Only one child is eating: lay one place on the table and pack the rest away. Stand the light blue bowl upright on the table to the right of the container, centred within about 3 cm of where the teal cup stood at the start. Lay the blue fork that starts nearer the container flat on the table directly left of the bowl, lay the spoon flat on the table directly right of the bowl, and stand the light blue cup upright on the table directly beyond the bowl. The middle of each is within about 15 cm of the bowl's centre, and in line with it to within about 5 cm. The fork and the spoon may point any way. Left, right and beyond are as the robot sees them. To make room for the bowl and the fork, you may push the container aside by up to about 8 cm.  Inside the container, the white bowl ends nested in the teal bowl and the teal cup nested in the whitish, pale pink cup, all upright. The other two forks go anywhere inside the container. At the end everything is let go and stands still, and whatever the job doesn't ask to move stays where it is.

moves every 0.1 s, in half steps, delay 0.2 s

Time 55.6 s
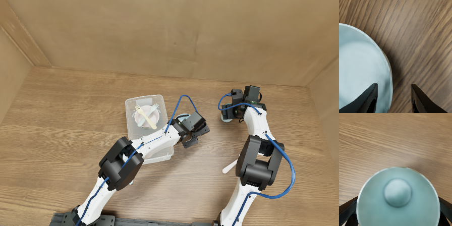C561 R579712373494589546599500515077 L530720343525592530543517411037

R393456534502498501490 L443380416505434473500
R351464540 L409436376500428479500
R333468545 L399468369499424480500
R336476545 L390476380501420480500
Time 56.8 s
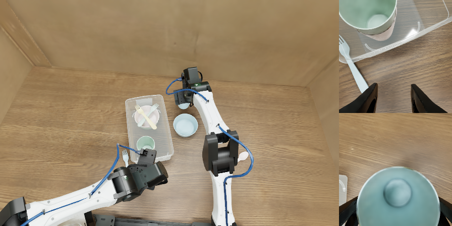C561 R523704387490589544598501521077 L480699296508588546598500482037

R517492499 L411546486523424477500
R514492499 L452560509520446483500
R514492499 L482556524517464486500
R513492501 L493528523514480493500
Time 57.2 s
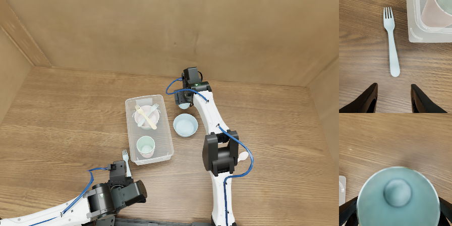C561 R524704387491589544598501520077 L461707289497585552597490521037

R511492502 L487508515510488501500
R509490502 L489494512511492499500
R504492501 L491492513511492499500
R500492500 L491492511510494498500
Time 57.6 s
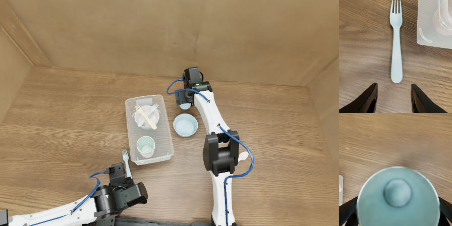C561 R526704387492590544598500518077 L461711290497584554596487526037

R499492502 L492490512510494498500
R499492502 L494492510508494499500
R499492502 L496494507506496500500
R499492502 L499496504
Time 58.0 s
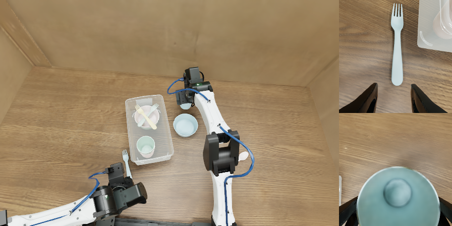C561 R526704387492590544598500518077 L460711291496583556595486527037

R499492502
R499492502
R499492502
R499492502
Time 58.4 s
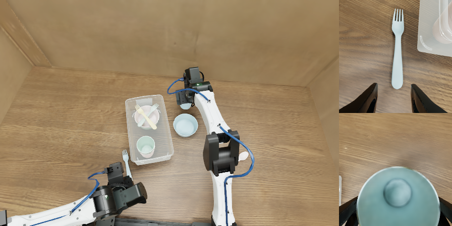C561 R526704387492590544598500518077 L460710292495582557595486528037

R500494500
R498496499
R498496499
R498496499
R498496499
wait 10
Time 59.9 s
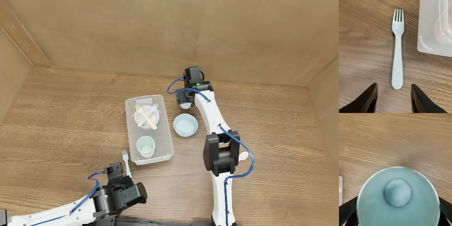C561 R526703387492589545598500518077 L460710292495582557595486528037

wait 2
R502518489 L494528519497500503500
R504534477 L490556539496500505500
R505552476496500502490 L480584535492506515500
R503564481492500501490 L477596520489512519500
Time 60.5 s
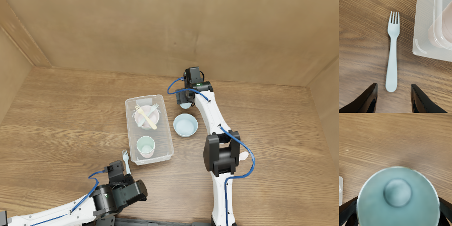C561 R526703386491588546598500518077 L462711297499580560592478532037

R502560489492500501490 L483580504490514518500
R501556493494500500490 L486564495490512515500
R500542497 L490544494492510512500
R500528500497500500490 L492530493495506509500
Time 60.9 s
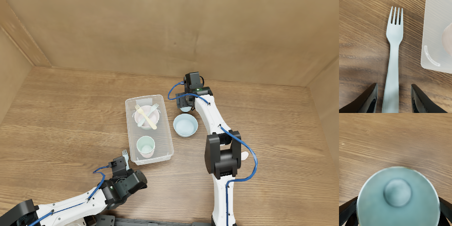C561 R526708385491589546598500518077 L461723301497582558593482531037

R500524500 L494524495496506507500
R498526499 L491524492496504507500
R500526497494500500517 L488526492495504509500
R500526497494500500517 L487528491495504509500
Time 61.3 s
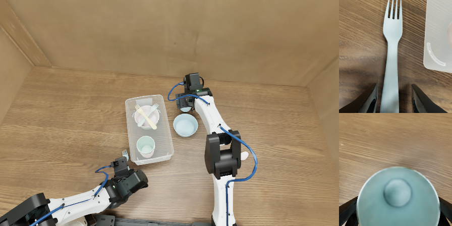C561 R526708385491588547598500518077 L462726302497582558594483529037

R498502499499500502512 L490520494496504507491
R499476502502500501500 L489516491493504508491
R500448497 L489518488493504508467
R501418496 L492516488495504506471
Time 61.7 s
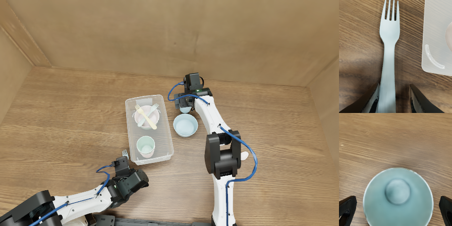C561 R526709385491589546598500518092 L462727303497581559594482529029

R483404486500500503490 L489516488495504506485
R470408471496500502490 L489514488495504506485
R443448429485500502477 L491488489496504505485
R415486391474500499482 L492462491499504502490
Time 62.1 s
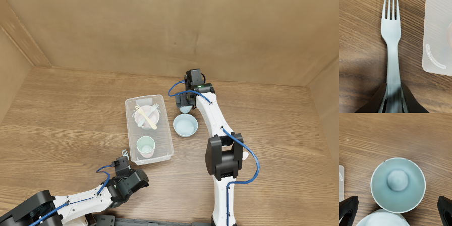C561 R527700381492591541598500518086 L462727303497581559594482529016

R400502371469500499476 L492426493
R404510366467502498484 L503396503504504493490
R429508396476504497485 L512362511505502491490
R448506423483506498492 L516344512507502492490
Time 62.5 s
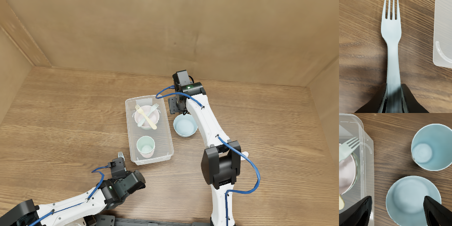C561 R513694363491596528598503520054 L458722300494583555595488529016

R473506461490506499500 L524354505508502491490
R490510481493506499500 L528374495508502491490
R499512492494504498500 L526436483504500495490
R500512494 L524484479
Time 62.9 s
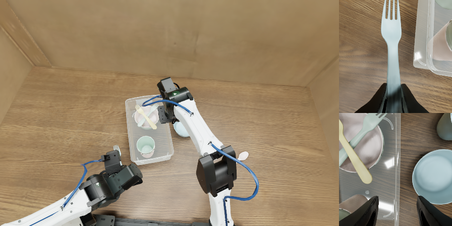C561 R504693352491598520598505519043 L458700299495583555595487528016

R501512496 L515502486
R500510497 L502502494504494501490
R500510497 L494500500505496504490
R498510499 L494498500505498504490
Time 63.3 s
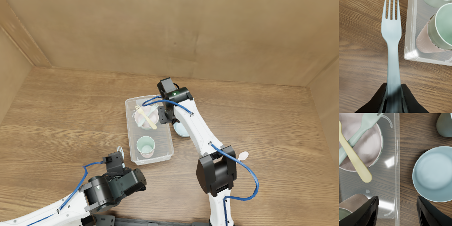C561 R504693351492598519598505518043 L462696296498583555595485527016

R498510499 L494498500
R497510500 L494500500
R499510502 L494500500
R500508500 L496500502
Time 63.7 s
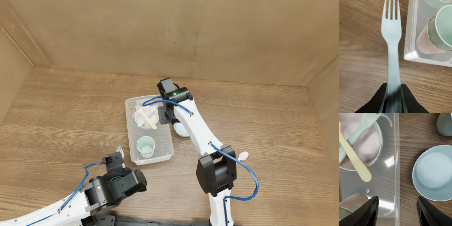C561 R504694351492598519598505518043 L462696296497583556595484528016

R499508502
R500508500
R499508502
R500506503
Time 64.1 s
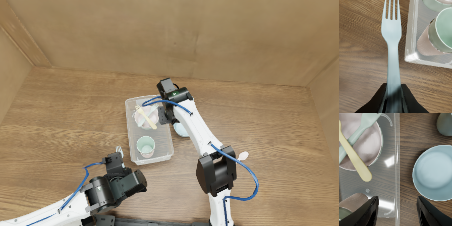C561 R504694351492598519598504518043 L462696297496582557595485528016

R500504503
hold
hold
R500496503
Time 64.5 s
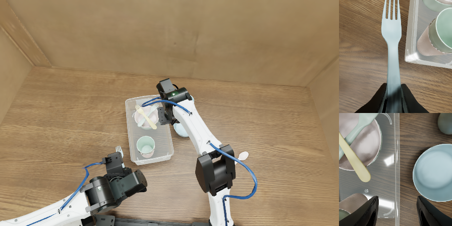C561 R504695351493598518598504518043 L462696297496582557595485528016

hold
hold
hold
hold
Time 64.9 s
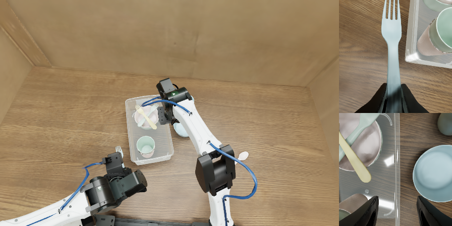C561 R504695351493598518598504518043 L461696296496582557595485528016

R501530498498500499500
R503560500497500497500
R503582500494502495500
R507592492490502494500
R505580494491500495500
R505564491493500496500
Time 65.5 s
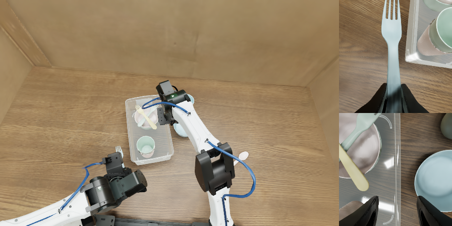C561 R503701353493598520598504518043 L461696296496582557595485528016

R502532494498500499500
R501512498500500500500
R503508497500500500485
R502508494500500500485
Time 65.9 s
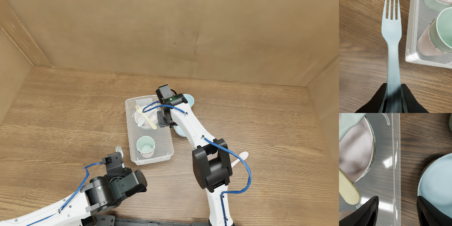C561 R503707354493598519598503517043 L461696296496582557595485528016

R502506494500500500479
R504506493497500500486
R504508493497500500479
R504508493498500499485
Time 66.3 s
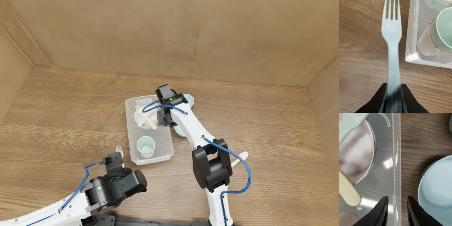C561 R503707355493598520598504517019 L461696296496582557595485528016

R504508493498500499494
R505508491498502499494
R485494492498502499495
R466478494
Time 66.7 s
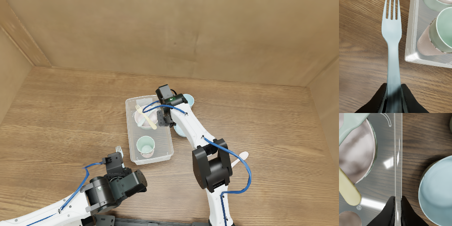C561 R503707354493598520598504518007 L461696296496582557595485528016

R446478492
R430484495
R424492492
R426492491500500506495
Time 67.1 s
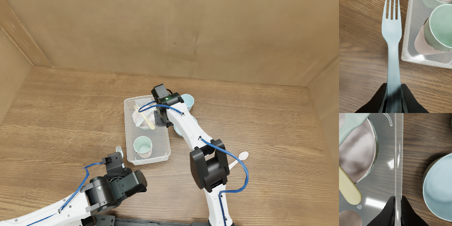C561 R499706353496598519599501517007 L461696296496582557595485528016

R428490491502500507495
R432490493503500505495
R453490493
R471490496500500503495
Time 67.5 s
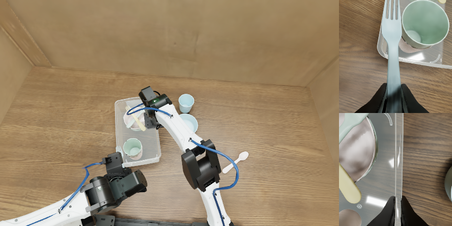C561 R488706351495598519598502518007 L461696296496582557595485528016

R486490501
R490490505
R490492505502500504525
R492492503502500504525
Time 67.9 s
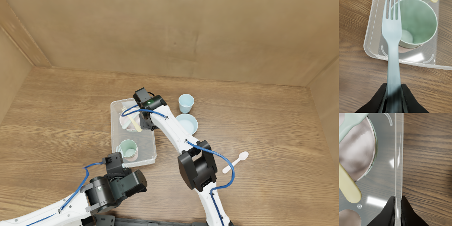C561 R486706350495598518598502518007 L462696296496582557595485528016

R489470504503500505517
R489452504505500507500
R508448491502504504500
R528454474497508500500
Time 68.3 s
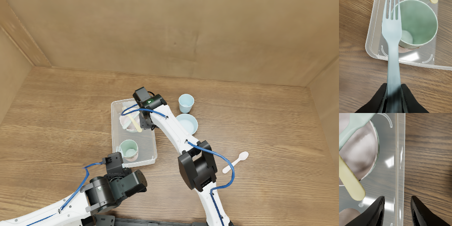C561 R485704350494598519598502517030 L462696296496582557595485528016

R575462457497524500500
R614460445502538501500
R646462442504550501506
R665472445506558500506
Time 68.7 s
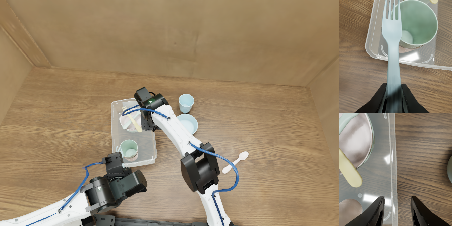C561 R492701343497599515600501510030 L462696296496582557595485528016

R669486440504560498506 L518484519498502506490
R667496436503560497500 L535468539496502510490
R663498435503560497505 L575460584497506516490
R663498435503560497500 L600462622497508519490
